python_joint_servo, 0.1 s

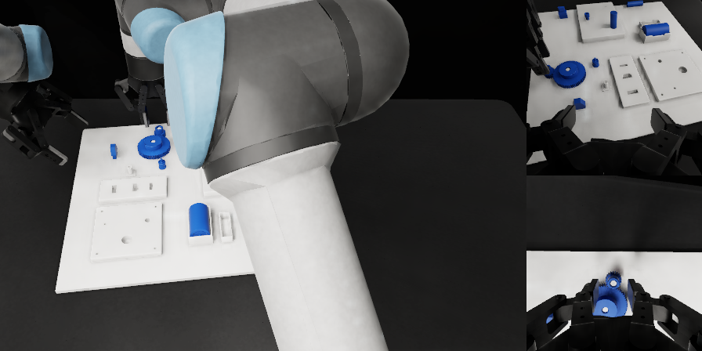R joints -160 -39 60 -111 -90 16, 703 154 54, 1 1 -100, 7 -100 -1, 34. L joints -174 -56 92 -109 -132 114, 599 287 85, -13 -69 -71, -98 19 0, 85. Camera -119 4 697, 71 -5 -70, -6 -100 1
right.servo_j([-2.787, -0.685, 1.040, -1.938, -1.569, 0.281])
right.gripper.move(0.034)
left.servo_j([-3.031, -0.980, 1.604, -1.905, -2.310, 1.986])
left.gripper.move(0.085)

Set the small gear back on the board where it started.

right.servo_j([-2.787, -0.682, 1.040, -1.938, -1.570, 0.281])
